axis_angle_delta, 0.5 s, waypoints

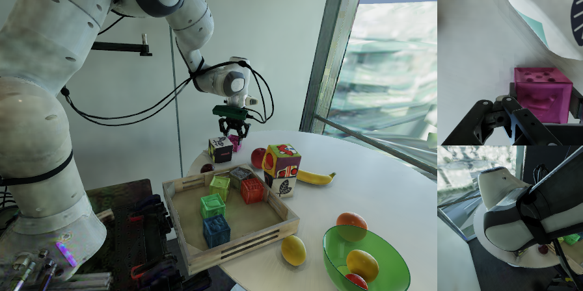R 570 318 40, -2 0 -100, -68 74 1, 57. Camera 189 -450 480, 33 81 -48, 93 -36 2

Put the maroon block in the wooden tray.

position: 0.6 0.7 0.8; rotation: 0.19 -0.98 0.01 0.9; gripper: 0.8
